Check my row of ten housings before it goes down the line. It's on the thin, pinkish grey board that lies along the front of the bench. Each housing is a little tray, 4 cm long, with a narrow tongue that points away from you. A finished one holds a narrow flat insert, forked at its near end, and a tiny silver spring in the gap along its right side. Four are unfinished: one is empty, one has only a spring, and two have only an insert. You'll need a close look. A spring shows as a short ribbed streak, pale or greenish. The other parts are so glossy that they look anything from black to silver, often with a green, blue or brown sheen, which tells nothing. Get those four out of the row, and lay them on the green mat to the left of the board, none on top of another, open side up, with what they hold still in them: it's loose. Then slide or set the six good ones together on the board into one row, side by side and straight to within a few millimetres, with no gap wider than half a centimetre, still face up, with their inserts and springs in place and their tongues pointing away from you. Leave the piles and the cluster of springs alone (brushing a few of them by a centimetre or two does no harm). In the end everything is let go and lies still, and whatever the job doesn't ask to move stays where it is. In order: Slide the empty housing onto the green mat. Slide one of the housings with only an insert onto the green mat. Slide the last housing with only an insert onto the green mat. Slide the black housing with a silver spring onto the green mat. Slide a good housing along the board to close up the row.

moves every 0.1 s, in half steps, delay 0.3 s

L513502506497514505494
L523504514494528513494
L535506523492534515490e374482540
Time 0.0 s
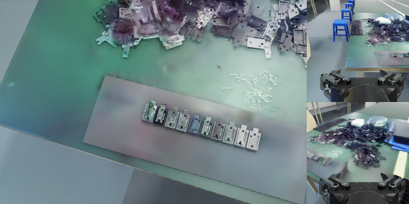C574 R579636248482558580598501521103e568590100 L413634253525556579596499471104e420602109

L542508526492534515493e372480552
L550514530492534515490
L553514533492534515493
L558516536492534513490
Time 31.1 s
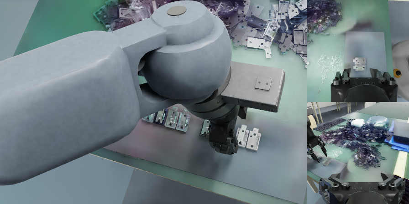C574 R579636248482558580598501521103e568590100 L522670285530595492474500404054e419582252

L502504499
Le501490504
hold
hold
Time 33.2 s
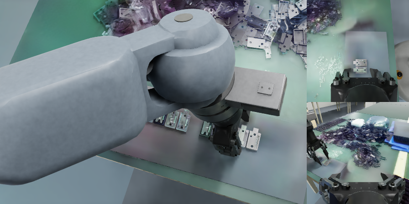C574 R579636248482558580598501521103e568590100 L523674284531595491474500404053e421581253

L496504501500500500491
L496504501
L498498501e500484506
L500492500e501478508
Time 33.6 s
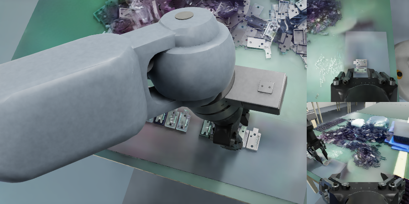C574 R579636248482558580598501521103e568590100 L523674284531595491473500404037e421580253

L498486501501500502506
L502480499
L504484499
L503490497
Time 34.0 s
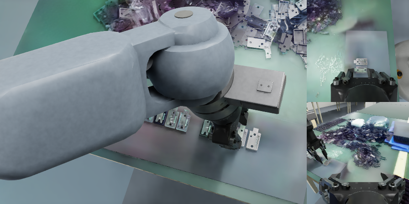C574 R579636248482558580598501521103e568590100 L523674285530595492474500404037e421578254

L503494497
L503494497
L501494497
L501494497
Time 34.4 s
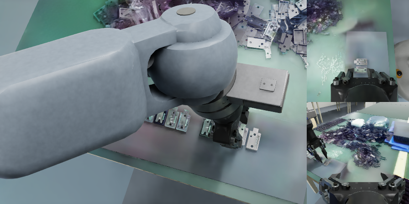C574 R579636248482558580598501521103e568590100 L523673285530595492474500404037e421577255

L502496499
L502496499
hold
hold
hold
